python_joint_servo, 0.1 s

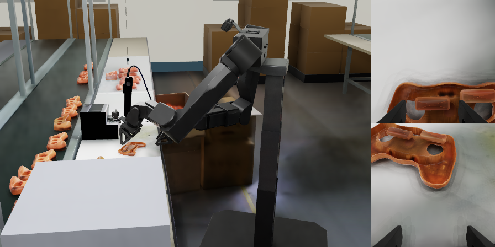R joints -9 0 54 -88 -5 -38 39, 507 62 29, 78 22 -59, 27 -96 0, 55. L joints 41 -23 -61 81 46 44 -62, 636 149 50, 43 -1 -90, -6 -100 -2, 46. Torso joints 60. Base. Camera -126 1826 797, 26 -90 -34, -96 -27 0
right.servo_j([-0.153, 0.004, 0.945, -1.532, -0.087, -0.671, 0.689])
right.gripper.move(0.055)
left.servo_j([0.707, -0.406, -1.057, 1.417, 0.811, 0.760, -1.080])
left.gripper.move(0.046)
torso.move(0.060)
base.move(0.000, 0.000, 0.000)

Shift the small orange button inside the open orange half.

right.gripper.move(0.056)
left.servo_j([0.701, -0.389, -1.053, 1.377, 0.822, 0.743, -1.046])
left.gripper.move(0.045)
